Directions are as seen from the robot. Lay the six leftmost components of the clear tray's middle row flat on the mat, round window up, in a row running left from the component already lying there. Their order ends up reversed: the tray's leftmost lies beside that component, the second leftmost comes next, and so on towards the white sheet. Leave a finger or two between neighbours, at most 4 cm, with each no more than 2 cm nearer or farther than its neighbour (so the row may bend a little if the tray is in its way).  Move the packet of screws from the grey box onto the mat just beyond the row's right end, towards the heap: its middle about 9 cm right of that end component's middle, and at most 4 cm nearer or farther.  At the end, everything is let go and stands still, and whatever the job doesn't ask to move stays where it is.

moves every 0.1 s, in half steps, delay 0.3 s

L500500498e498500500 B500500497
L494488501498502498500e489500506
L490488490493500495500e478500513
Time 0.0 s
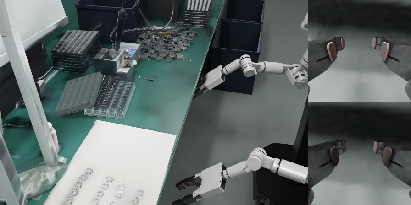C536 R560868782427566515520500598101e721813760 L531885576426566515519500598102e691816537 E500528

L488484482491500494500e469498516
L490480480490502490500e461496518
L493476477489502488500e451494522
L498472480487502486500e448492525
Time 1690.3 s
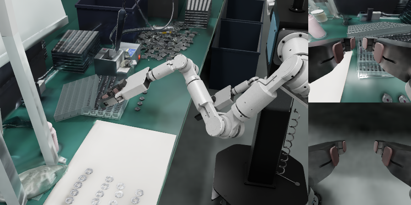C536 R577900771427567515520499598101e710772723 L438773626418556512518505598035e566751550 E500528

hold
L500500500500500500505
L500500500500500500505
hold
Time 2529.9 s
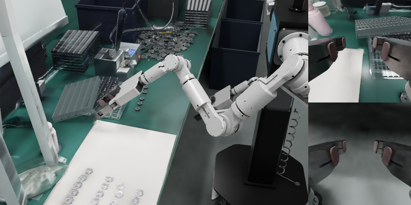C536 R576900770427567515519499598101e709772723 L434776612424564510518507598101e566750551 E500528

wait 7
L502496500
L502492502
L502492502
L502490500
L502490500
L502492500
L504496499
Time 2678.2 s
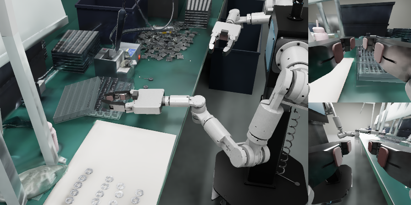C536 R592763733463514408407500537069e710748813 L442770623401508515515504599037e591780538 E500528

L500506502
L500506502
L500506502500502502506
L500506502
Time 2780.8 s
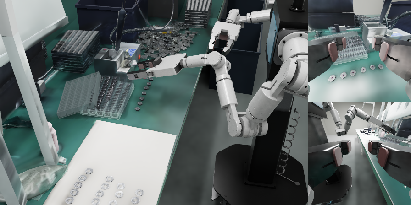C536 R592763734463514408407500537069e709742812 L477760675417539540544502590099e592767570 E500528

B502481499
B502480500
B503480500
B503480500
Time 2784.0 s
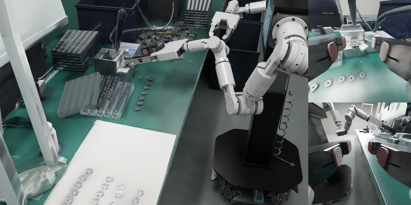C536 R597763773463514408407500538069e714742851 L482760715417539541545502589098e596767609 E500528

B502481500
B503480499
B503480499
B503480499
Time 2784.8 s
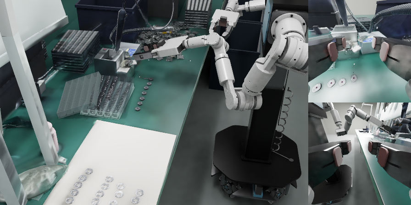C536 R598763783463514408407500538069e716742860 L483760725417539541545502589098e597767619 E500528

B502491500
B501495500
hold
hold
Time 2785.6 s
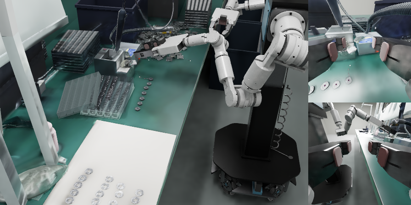C536 R598763788463514408407500538069e716742865 L483760729417539541545502589099e598767623 E500528

hold
hold
hold
hold
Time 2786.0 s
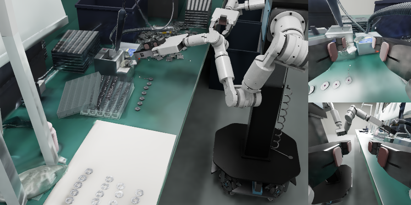C536 R598763788463514408407500538069e716742865 L483760729417539541545502589099e598767623 E500528

hold
hold
hold
hold
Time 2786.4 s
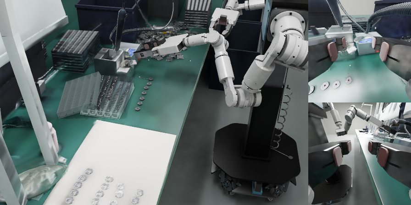C536 R598763788463514408407500538069e716742865 L483760729417539541545502589100e598767623 E500528

hold
hold
hold
hold
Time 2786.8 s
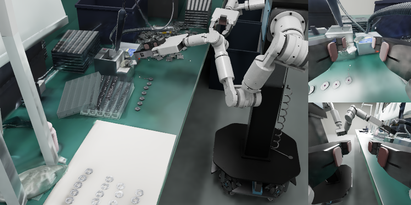C536 R598763788463514408407500538069e716742865 L483760729417539541545502589100e598767623 E500528

hold
hold
hold
hold
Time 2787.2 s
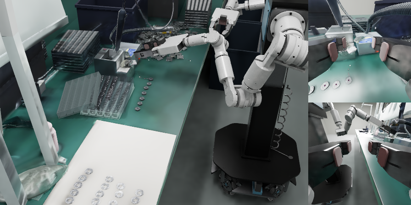C536 R598763788463514408407500538069e716742865 L483760729417539541545502589100e598767623 E500528

hold
hold
hold
hold
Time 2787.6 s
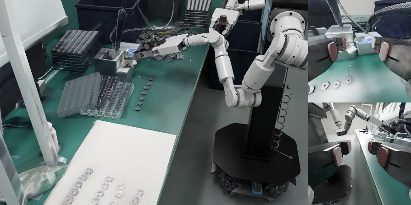C536 R598763788463514408407500538069e716742865 L483760729417539541545502589100e598767623 E500528

hold
hold
hold
hold
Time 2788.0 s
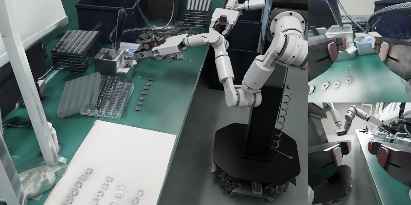C536 R598763788463514408407500538069e716742865 L483760729417539541545502589100e598767623 E500528

hold
hold
hold
hold
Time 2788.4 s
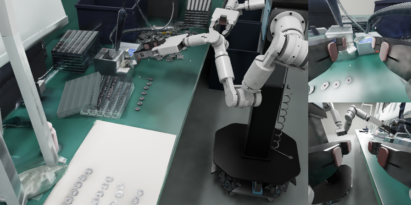C536 R598763788463514408407500538069e716742865 L483760729417539541545502589100e598767623 E500528

hold
hold
hold
hold
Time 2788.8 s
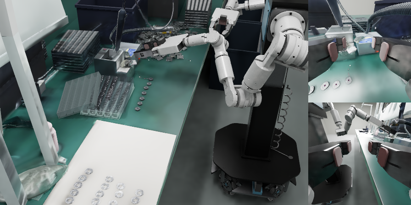C536 R598763788463514408407500538069e716742865 L483760729417539541545502589100e598767623 E500528

hold
hold
hold
hold
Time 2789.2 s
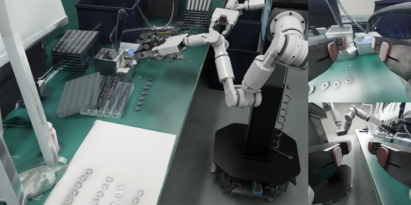C536 R598763788463514408407500538069e716742865 L483760729417539541545502589099e598767623 E500528

hold
hold
hold
hold
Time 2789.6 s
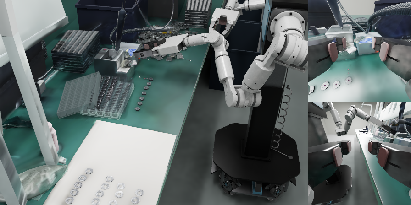C536 R598763788463514408407500538069e716742865 L483760729417539541545502589099e598767623 E500528

hold
hold
hold
hold
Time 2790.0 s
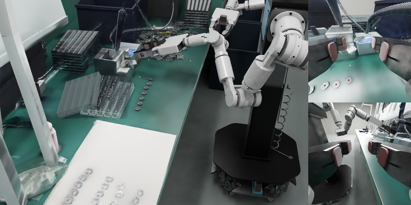C536 R598763788463514408407500538069e716742865 L483760729417539541545502589098e598767623 E500528

hold
hold
hold
hold
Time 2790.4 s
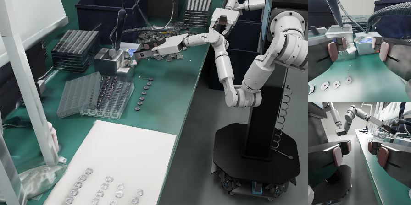C536 R598763788463514408407500538069e716742865 L483760729417539541545502589098e598767623 E500528

hold
hold
hold
hold
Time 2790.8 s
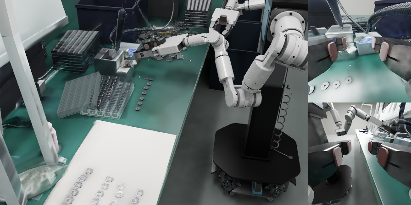C536 R598763788463514408407500538069e716742865 L483760729417539541545502589098e598767623 E500528

hold
hold
hold
hold
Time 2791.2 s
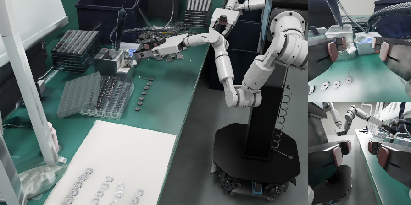C536 R598763788463514408407500538069e716742865 L483760729417539541545502589098e598767623 E500528

hold
hold
hold
hold
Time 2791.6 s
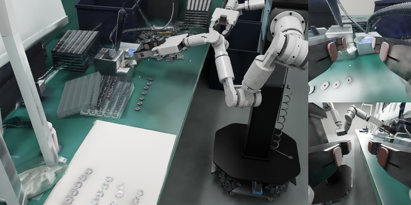C536 R598763788463514408407500538069e716742865 L483760729417539541545502589098e598767623 E500528

hold
hold
hold
hold
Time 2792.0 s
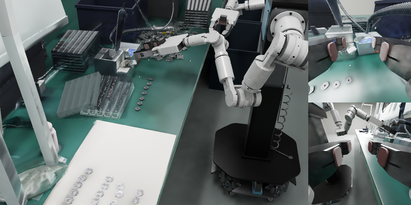C536 R598763788463514408407500538069e716742865 L483760729417539541545502589099e598767623 E500528

hold
hold
hold
hold
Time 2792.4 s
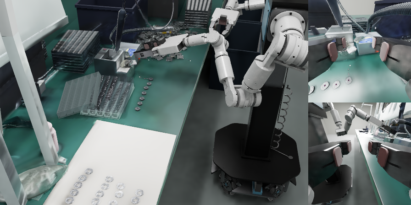C536 R598763788463514408407500538069e716742865 L483760729417539541545502589099e598767623 E500528

hold
hold
hold
hold
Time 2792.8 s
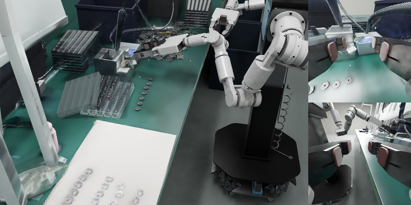C536 R598763788463514408407500538069e716742865 L483760729417539541545502589100e598767623 E500528

hold
hold
hold
hold
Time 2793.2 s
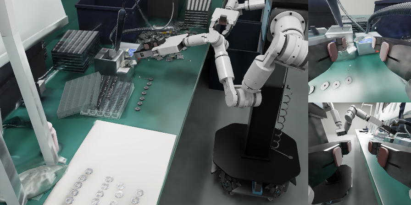C536 R598763788463514408407500538069e716742865 L483760729417539541545502589100e598767623 E500528

hold
hold
hold
hold
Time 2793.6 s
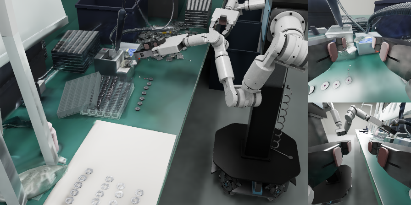C536 R598763788463514408407500538069e716742865 L483760729417539541545502589100e598767623 E500528

hold
hold
hold
hold
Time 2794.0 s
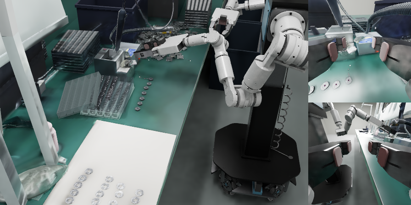C536 R598763788463514408407500538069e716742865 L483760729417539541545502589100e598767623 E500528

hold
hold
hold
hold
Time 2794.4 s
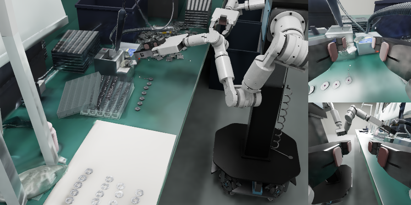C536 R598763788463514408407500538069e716742865 L483760729417539541545502589100e598767623 E500528

L491504506501496504491
L480506512502494510492
L478508514502494510500
L481512516504494507500
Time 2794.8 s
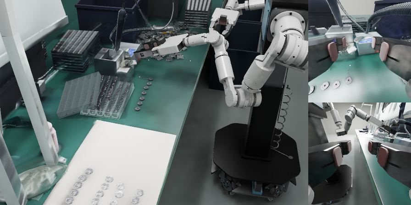C536 R598763787463514408407500538069e716742865 L482757729416536540544503590088e598767624 E500528

L486508511503496505500
L486508511502496508495
L480508514504494509495
L480508514504494507500
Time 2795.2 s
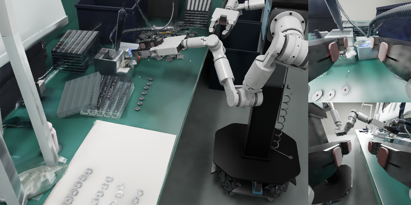C536 R598763788463514408407500538069e716742865 L478760733412530537540503592088e600768625 E500528

L482508512502494508500
L485504509502494508500
L487506507
L487506507
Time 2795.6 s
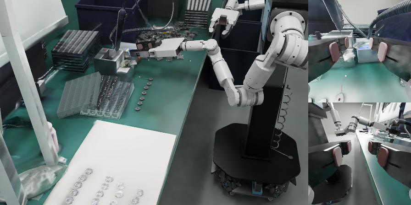C536 R598763788463514408407500538069e716742865 L474762736409523533535503594082e601768627 E500528

L487508507
L489506506500498502500
L489504506
L491504506
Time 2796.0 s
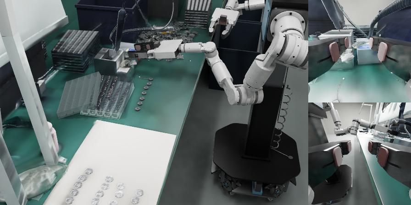C536 R598763788463514408407500538069e716742865 L471764737408522533534503594080e600767628 E500528

L493502504
L493504504502500502500
L493502504
L494504501
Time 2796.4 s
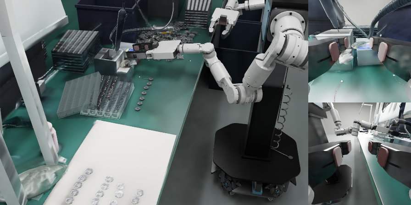C536 R598763788463514408407500538069e716742865 L469765738408521532533503594081e600766629 E500528

L495502503
L495502503500498502500
L494500501
hold
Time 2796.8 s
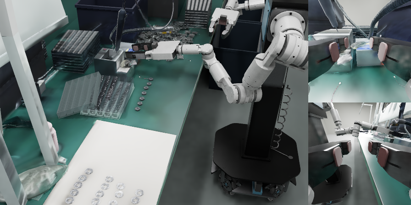C536 R598763788463514408407500538069e716742865 L468766739408520532533503594083e599766629 E500528

L498500502
L496502503
L496502503
L496502501
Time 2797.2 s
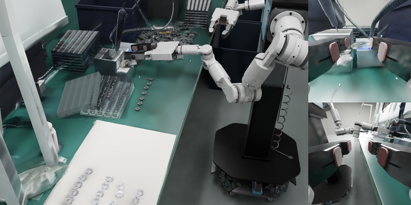C536 R598763788463514408407500538069e716742865 L467766739407520531532503595082e599765630 E500528

L496502501
L496502501
L496502503
L496502503
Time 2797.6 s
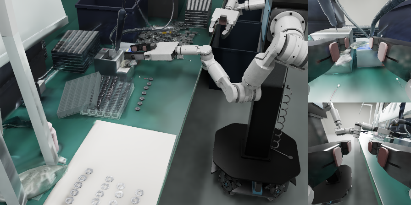C536 R598763788463514408407500538069e716742865 L467767739407520531533503595080e598765630 E500528

L496500501
hold
hold
hold
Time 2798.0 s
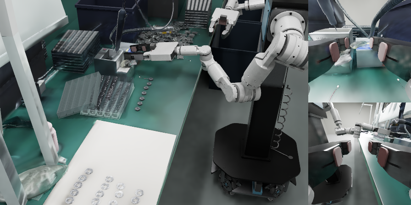C536 R598763788463514408407500538069e716742865 L466767740407519531533503595081e598765630 E500528

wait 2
L496504499
L493510497
L493506497
L491506498
L500500500 B500500500
L500500500
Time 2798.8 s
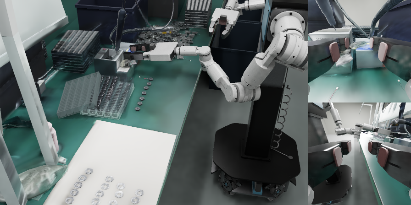C536 R598763788463514408407500538069e716742865 L465767740407519532533503594081e598765630 E500528

L498504502
hold
hold
hold
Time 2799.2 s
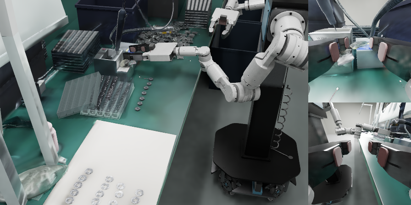C536 R598763788463514408407500538069e716742865 L465768740407519531533503595081e597764630 E500528

L502498500
L504496499
L506496499
L506498501
L505502503500502500496
L503502505
L501502504
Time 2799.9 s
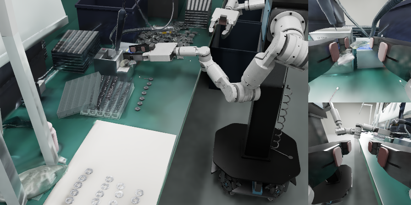C536 R598763788463514408407500538069e716742865 L465768740407519532533503595078e598765630 E500528

L501500504
L503498505
L503498505
L503498505
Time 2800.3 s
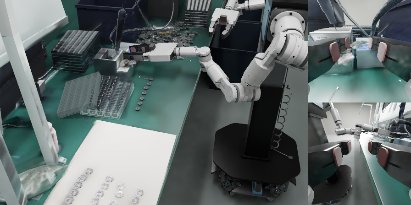C536 R598763788463514408407500538069e716742865 L465768740407519532533503594075e598765630 E500528

L503498505
L501498506
L501500504
L503500504
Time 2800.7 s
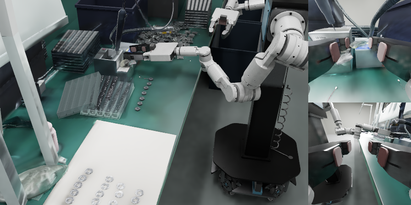C536 R598763788463514408407500538069e716742865 L466768741407519532533503594075e598765631 E500528

L503500504500500500495
L503500505500500500495
L501498506
L501498504
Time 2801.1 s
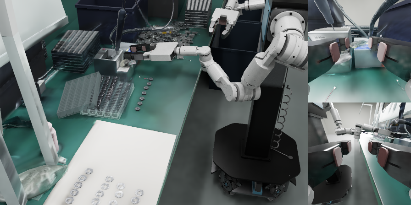C536 R598763788463514408407500538069e716742865 L466768742407519532533502594068e598764631 E500528

hold
hold
hold
hold
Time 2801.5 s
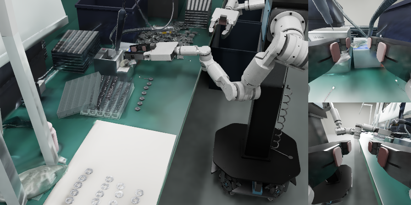C536 R598763788463514408407500538069e716742865 L466768742407519532533502594069e598764632 E500528

L503494504
L503488505
L502490508
L502496508
L502496510
L502498512
L502498512
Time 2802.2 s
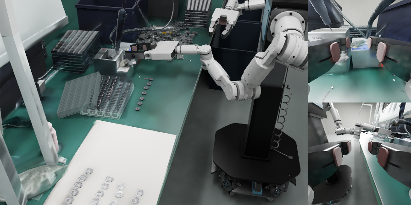C536 R598763788463514408407500538069e716742865 L467768744407519532533503594069e598763634 E500528

L502498510
L501498506
L498498502500500500506
L494500501500500500506
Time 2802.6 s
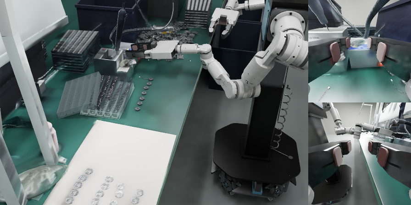C536 R598763788463514408407500538069e716742865 L468768746407520532533503594069e598763635 E500528

L492500502
L492498502
L492498502
L494498501
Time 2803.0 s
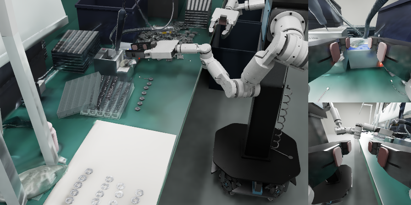C536 R598763788463514408407500538069e716742865 L467768747407519532533503594072e598762636 E500528

L496498501
L496498501
L496498501
L494498501
